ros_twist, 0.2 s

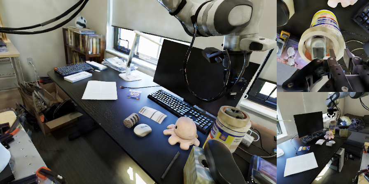R 665 -439 286, 11 -22 -97, 88 48 -1, 22. Camera 68 -457 491, 71 53 -45, 65 -75 13

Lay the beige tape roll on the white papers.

twist: {linear: {x: 0.009, y: -0.012, z: -0.045}, angular: {x: 0.00, y: 0.00, z: 0.00}}
gripper: {position: 0.023}
